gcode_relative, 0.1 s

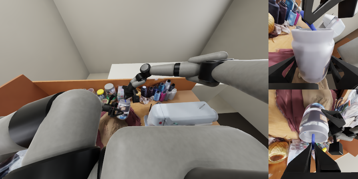R 409 124 210, -14 46 -88, -37 80 47, 8. L 345 147 144, -7 -97 -22, -78 -8 62, 86. Base. Camera 63 62 653, 70 -1 -72, -1 -100 0

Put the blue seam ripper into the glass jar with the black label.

T1 G91 G1 X0.3 Y1.0 Z-0.1 A0.1 B-0.1 C-0.2 S0.0
T2 G91 G1 X0.0 Y0.0 Z0.0 A0.0 B0.0 C0.0 S45.6
